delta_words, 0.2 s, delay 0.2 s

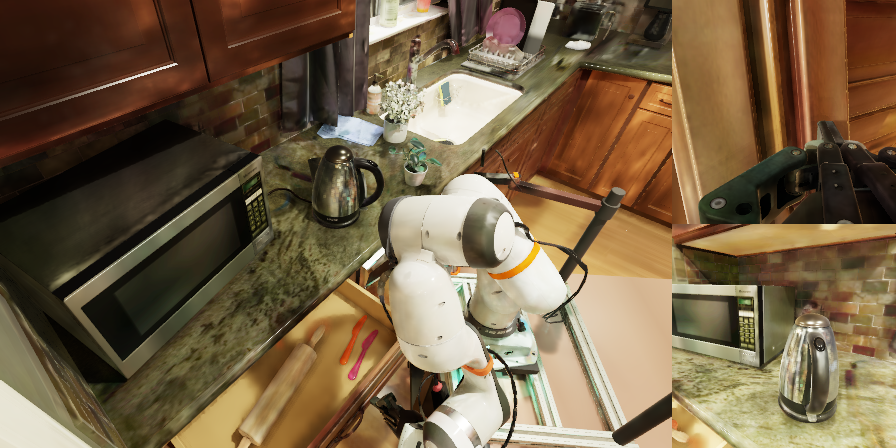R 100 988 392, -54 52 66, 32 86 -41, 0. Camera 843, 0 69 72, 100 0 0

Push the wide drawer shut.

R left 46 up 6 away 42 tipaway 1 open 1
